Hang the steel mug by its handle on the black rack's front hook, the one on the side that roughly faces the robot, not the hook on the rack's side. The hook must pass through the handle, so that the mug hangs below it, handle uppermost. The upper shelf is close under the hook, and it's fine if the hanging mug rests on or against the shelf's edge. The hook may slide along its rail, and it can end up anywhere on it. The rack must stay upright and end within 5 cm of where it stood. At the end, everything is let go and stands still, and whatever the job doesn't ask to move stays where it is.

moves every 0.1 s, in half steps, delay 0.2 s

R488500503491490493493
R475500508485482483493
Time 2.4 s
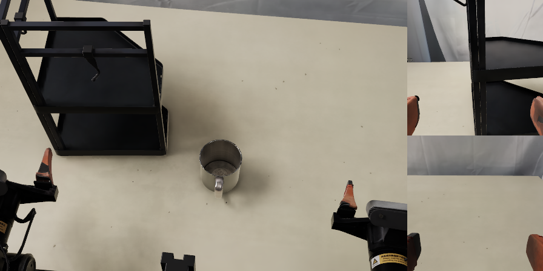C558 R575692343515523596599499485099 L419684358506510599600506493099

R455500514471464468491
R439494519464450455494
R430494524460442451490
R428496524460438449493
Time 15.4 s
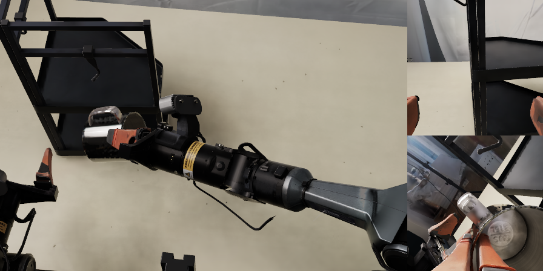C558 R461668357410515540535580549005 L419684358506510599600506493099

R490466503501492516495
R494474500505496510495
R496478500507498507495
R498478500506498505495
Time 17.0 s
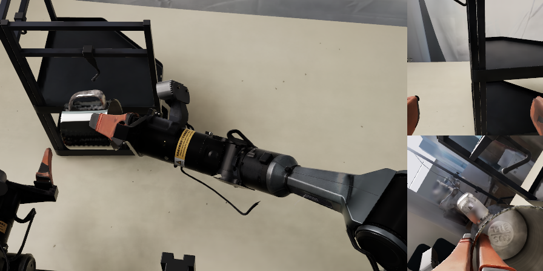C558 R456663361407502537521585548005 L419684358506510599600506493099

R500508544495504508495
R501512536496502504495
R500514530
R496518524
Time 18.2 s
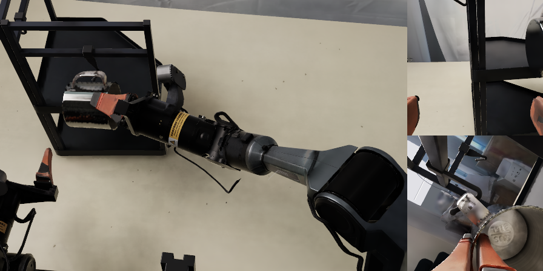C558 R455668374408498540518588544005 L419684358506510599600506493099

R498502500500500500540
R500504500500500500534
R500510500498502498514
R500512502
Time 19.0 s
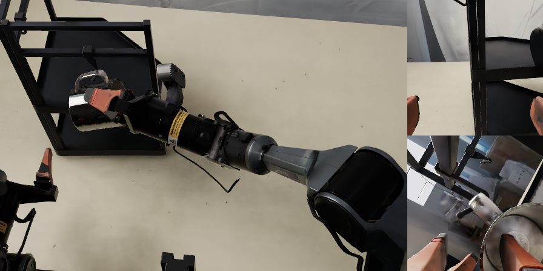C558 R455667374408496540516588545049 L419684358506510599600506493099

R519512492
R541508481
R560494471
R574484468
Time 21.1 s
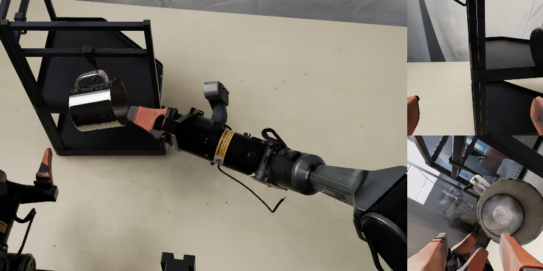C558 R472668365408497540517588545049 L419684358506510599600506493099

hold
hold
hold
hold
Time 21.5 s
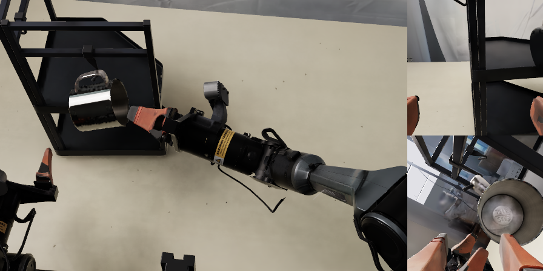C558 R472668365408497540517588545049 L419684358506510599600506493099

hold
hold
hold
hold
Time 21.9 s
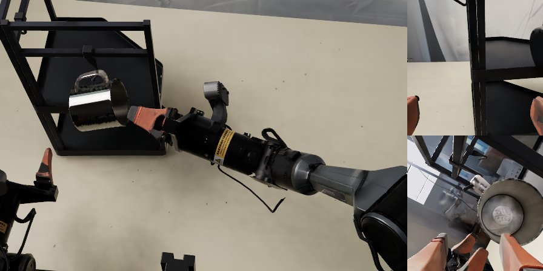C558 R472668365408497540517588545049 L419684358506510599600506493099

done
